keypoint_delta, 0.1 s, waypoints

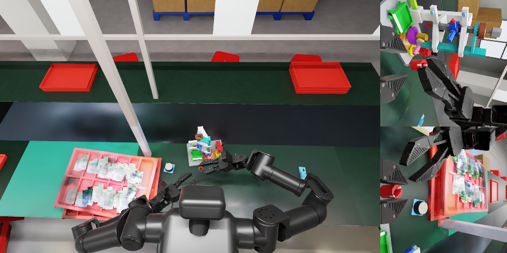R 42 1137 438, -85 53 2, 2 0 100, 24. L -11 1165 392, 74 19 65, 68 -18 -71, 37. Camera 1319, -2 85 53, 100 2 0

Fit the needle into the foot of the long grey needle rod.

R504502498496493527496494480 L510507506505495493500497501
